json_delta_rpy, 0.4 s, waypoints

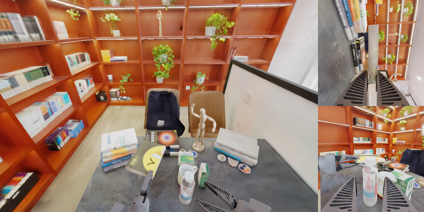R 322 -148 148, 65 74 -20, 75 -66 0, 76. L 405 71 133, 96 -26 -6, 4 -6 100, 24. Base. Camera 49 25 716, 86 1 -50, 0 -100 -1

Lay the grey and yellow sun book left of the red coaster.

{"right": {"position": {"x": -0.2, "y": 0.0, "z": 0.0}, "rotation": {"roll": 0.0, "pitch": 0.1, "yaw": 0.0}, "grip": 0.65}, "left": {"position": {"x": -54.2, "y": 6.6, "z": -9.4}, "rotation": {"roll": -1.2, "pitch": 5.9, "yaw": 6.7}, "grip": 0.00}, "base": {"forward": -0.1, "left": 0.0, "turn_left": 0.0}}
